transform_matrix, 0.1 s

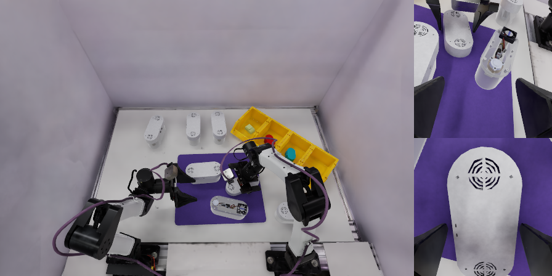R 304 -132 31, -19 39 -90, 92 39 -2, 86. L 231 83 134, 14 -99 -5, -95 -15 28, 86. Camera -83 6 989, 55 3 -84, 4 -100 -1
right matrix: -0.339 0.922 -0.190 0.304 0.833 0.388 0.394 -0.132 0.437 -0.024 -0.899 0.031; gripper: 0.086
left matrix: 0.285 -0.948 0.144 0.231 -0.012 -0.154 -0.988 0.083 0.958 0.280 -0.055 0.134; gripper: 0.086

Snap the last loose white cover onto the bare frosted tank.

right matrix: -0.342 0.921 -0.184 0.306 0.833 0.388 0.394 -0.132 0.435 -0.019 -0.900 0.024; gripper: 0.087
left matrix: 0.285 -0.948 0.144 0.231 -0.012 -0.154 -0.988 0.083 0.958 0.280 -0.055 0.135; gripper: 0.087
